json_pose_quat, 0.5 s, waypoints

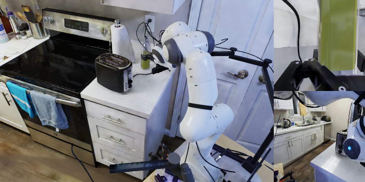R 704 -348 116, 93 -21 -31, 22 98 -1, 65. Camera -222 630 863, 56 -54 -63, -69 -73 1
{"arm": {"position": [0.704, -0.348, 0.116], "rotation": [0.586, 0.086, 0.803, -0.066], "gripper": 0.065}}

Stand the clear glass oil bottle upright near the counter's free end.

{"arm": {"position": [0.700, -0.346, 0.121], "rotation": [0.580, 0.088, 0.807, -0.065], "gripper": 0.024}}
